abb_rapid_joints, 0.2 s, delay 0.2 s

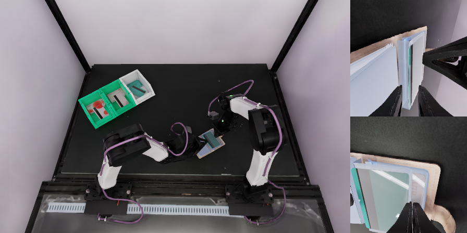R joints 14 109 67 -55 -17 -21, 279 -188 19, -18 25 -95, 53 -79 -31, 0. L joints -62 117 47 40 -2 -91, 232 -123 29, 44 -75 -50, 25 -43 87, 15. Camera -171 -12 956, 51 3 -86, 2 -100 -2
T_ROB_R: MoveAbsJ [13.9,108.9,66.8,-54.9,-17.0,-21.5], vmax, fine, tool0;
T_ROB_R: g_MoveTo 0.0;
T_ROB_L: MoveAbsJ [-61.9,116.6,46.7,39.6,-2.5,-90.7], vmax, fine, tool0;
T_ROB_L: g_MoveTo 15.2;

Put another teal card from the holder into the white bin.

T_ROB_R: MoveAbsJ [14.6,110.3,67.2,-55.3,-18.2,-22.0], vmax, fine, tool0;
T_ROB_L: MoveAbsJ [-61.8,117.6,46.9,40.0,-2.4,-90.7], vmax, fine, tool0;
T_ROB_L: g_MoveTo 16.4;
